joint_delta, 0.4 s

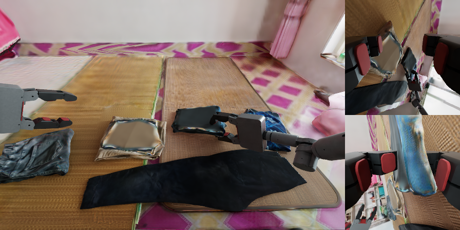R joints -20 65 114 45 85 51 -61, 841 -224 62, 65 66 -38, -27 -27 -92, 3. L joints -125 -46 84 -79 -82 81 -47, 741 484 242, 64 -58 -50, 37 -34 87, 106. Torso joints 423. Base. Head 0 39. Camera 133 0 706, 78 0 -63, 1 -100 0

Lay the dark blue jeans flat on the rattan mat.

R499500500500499500500546 B500500500
